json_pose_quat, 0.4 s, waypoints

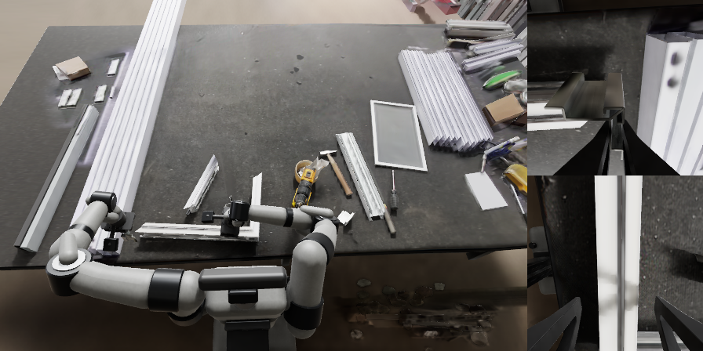R 294 83 96, 2 26 -97, 100 -6 1, 61. L 285 464 146, 1 12 -99, 5 99 12, 9. Camera -131 -32 1194, 52 -3 -85, -4 -100 1
{"right": {"position": [0.294, 0.083, 0.096], "rotation": [0.088, -0.722, -0.679, -0.097], "gripper": 0.061}, "left": {"position": [0.285, 0.464, 0.146], "rotation": [0.005, 0.024, 0.998, 0.059], "gripper": 0.009}}

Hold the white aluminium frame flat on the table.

{"right": {"position": [0.298, 0.085, 0.060], "rotation": [0.086, -0.725, -0.677, -0.097], "gripper": 0.059}, "left": {"position": [0.284, 0.464, 0.146], "rotation": [-0.001, 0.025, 0.998, 0.060], "gripper": 0.000}}
